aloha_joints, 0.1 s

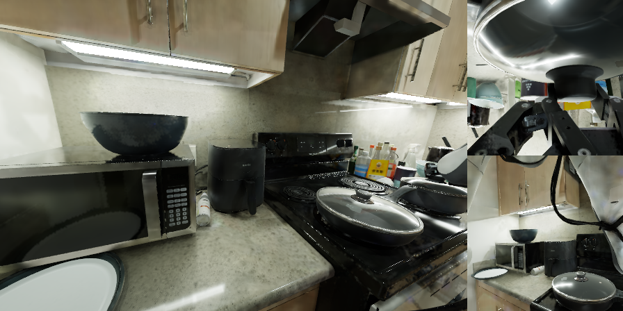R joints -61 26 7 -123 0 203 -2, 433 -611 137, 49 -65 -59, 80 60 1, 41. Camera 262 427 331, 88 -42 -21, -42 -91 3
[-1.073, 0.452, 0.119, -2.148, -0.003, 3.541, -0.027, 0.47]

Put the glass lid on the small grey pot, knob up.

[-1.078, 0.451, 0.123, -2.152, -0.008, 3.529, -0.037, 0.90]
